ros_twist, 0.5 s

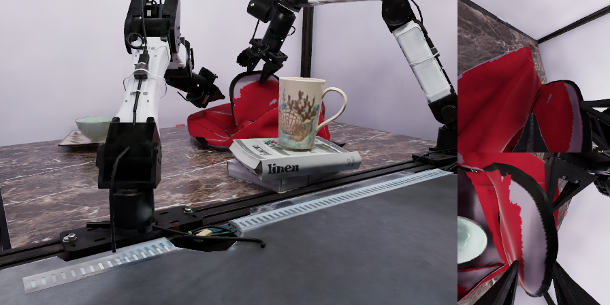R 441 -123 190, 49 15 -86, 81 29 51, 50. L 493 -32 130, 25 -90 -37, -26 -43 87, 0. Camera -552 563 269, 83 -49 -25, -51 -86 -1

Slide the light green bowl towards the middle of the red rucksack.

right_twist: {linear: {x: -0.073, y: -0.020, z: 0.042}, angular: {x: 0.07, y: 0.18, z: 0.03}}
right_gripper: {position: 0.050}
left_twist: {linear: {x: 0.000, y: 0.000, z: 0.000}, angular: {x: 0.00, y: 0.00, z: 0.00}}
left_gripper: {position: 0.000}
